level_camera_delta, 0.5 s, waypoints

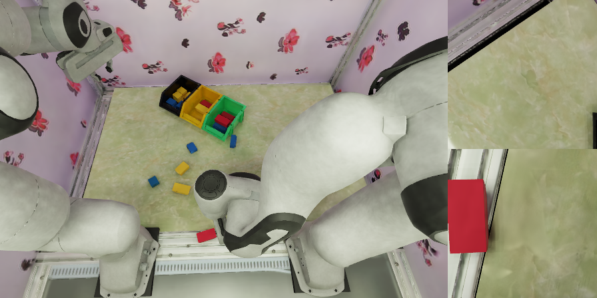R -18 748 200, 3 100 5, -28 -4 96, 55. L -399 538 607, 0 100 -1, 54 1 84, 37. Camera 851, 0 86 51, 100 0 0

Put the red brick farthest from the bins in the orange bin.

R488516494494499503499 L500500500500500500501
